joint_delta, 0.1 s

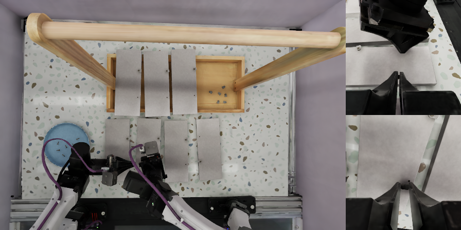R joints 64 105 70 -40 21 51, 190 10 44, 42 6 -90, 18 -98 1, 13. L joints -13 86 24 12 76 49, 198 94 73, -7 -98 -18, -100 7 2, 4. Camera 378 -20 900, 1 -6 -100, -2 -100 5

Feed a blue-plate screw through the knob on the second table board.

R500516501519516506495 L500500500500500500496
